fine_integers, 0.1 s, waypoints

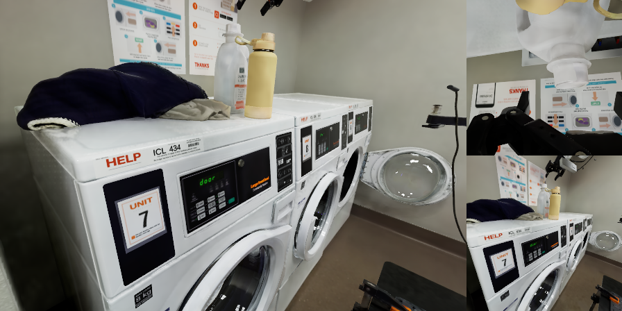R 715 -208 329, 78 -24 -58, 30 95 1, 85. Camera 207 445 136, 60 -73 -34, -76 -65 6
71488,-20781,32857,3389,21646,-1588,8460

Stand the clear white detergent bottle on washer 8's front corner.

73758,-21019,33648,3073,21756,-1617,8460
